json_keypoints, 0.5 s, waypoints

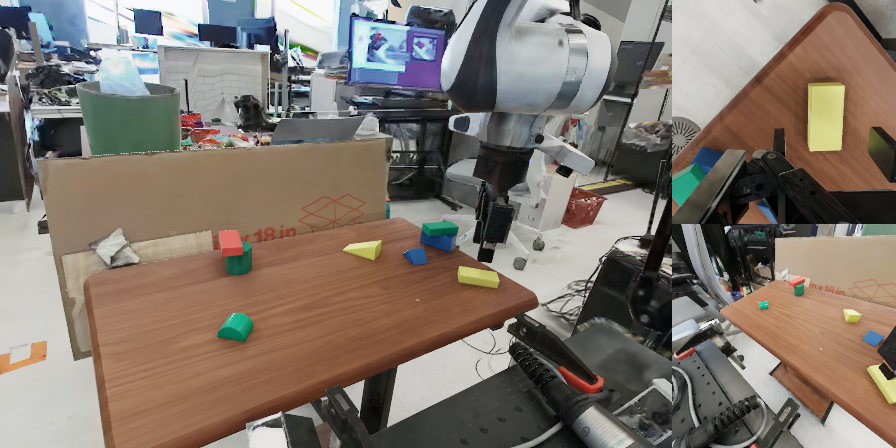R 515 -210 57, -1 0 -100, -76 65 1, 60. Camera 121 301 339, 78 -47 -40, -49 -87 8
{"arm": {"points": [516.7, -209.5, 177.1, 545.1, -235.9, 56.8, 484.9, -183.9, 57.5]}}

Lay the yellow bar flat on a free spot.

{"arm": {"points": [509.0, -204.7, 131.2, 540.0, -229.7, 11.1, 478.8, -178.3, 11.2]}}
